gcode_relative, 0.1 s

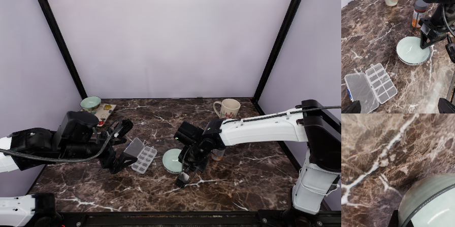R 185 -61 60, 14 26 -96, 45 84 30, 6. L 164 146 205, 42 -66 -63, -84 -54 0, 92. Camera -176 -1 655, 76 0 -65, 0 -100 -1

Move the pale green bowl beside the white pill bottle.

T1 G91 G1 X-0.2 Y-0.1 Z-1.7 A0.0 B0.0 C0.0 S0.0
T2 G91 G1 X0.0 Y0.0 Z0.0 A0.0 B0.0 C0.0 S92.3
